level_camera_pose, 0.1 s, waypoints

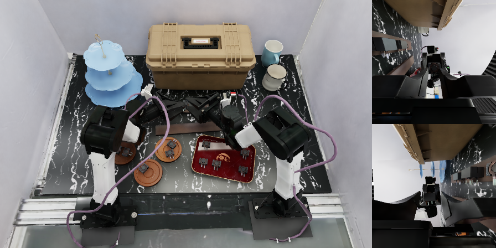R 20 820 555, -65 5 76, 7 100 -1, 58. L -18 817 543, 86 -3 51, -4 -100 0, 31. Camera 946, 0 87 49, 100 0 0
R505705389435505576507600499058 L495704386586497551496400500031

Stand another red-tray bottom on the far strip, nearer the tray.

R505704388435503576505600500059 L495704386586497551496400500020
